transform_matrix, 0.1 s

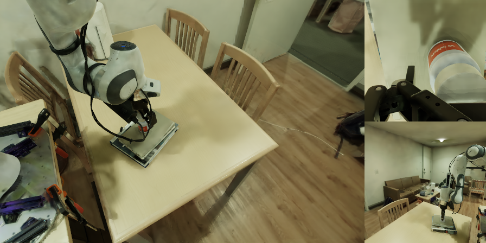R 458 58 101, 0 0 -100, -31 95 0, 84. Camera 348 -430 722, 32 52 -79, 86 -51 1
matrix: -0.952 -0.308 0.002 0.458 -0.308 0.952 0.001 0.058 -0.002 0.000 -1.000 0.101; gripper: 0.084

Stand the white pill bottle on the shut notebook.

matrix: -0.954 -0.301 0.002 0.456 -0.301 0.954 -0.001 0.057 -0.001 -0.001 -1.000 0.145; gripper: 0.088
